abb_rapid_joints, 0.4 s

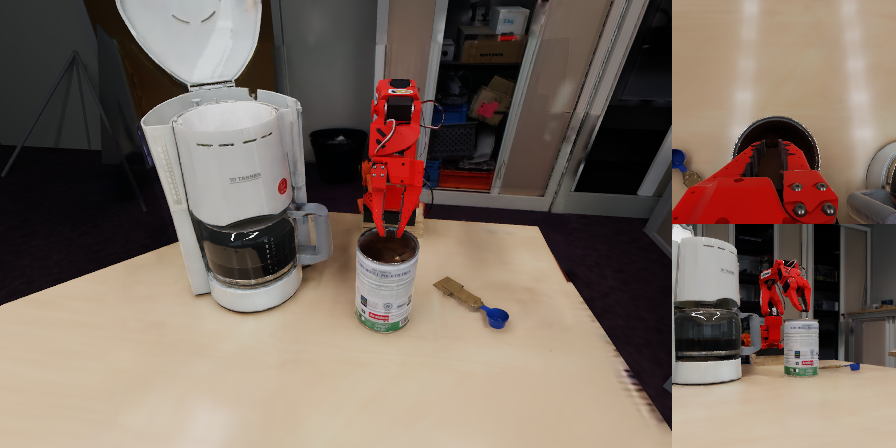R joints -2 -25 25 57 -87, 227 -5 167, 56 2 -83, 3 -100 0, 11. Camera 631 7 453, -81 -15 -57, -17 99 -2
MoveAbsJ [-1.7,-25.1,25.3,57.0,-87.5], vmax, fine, tool0;
g_MoveTo 10.8;

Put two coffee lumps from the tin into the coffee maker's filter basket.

MoveAbsJ [0.4,-26.5,20.7,58.4,-87.3], vmax, fine, tool0;
g_MoveTo 4.7;
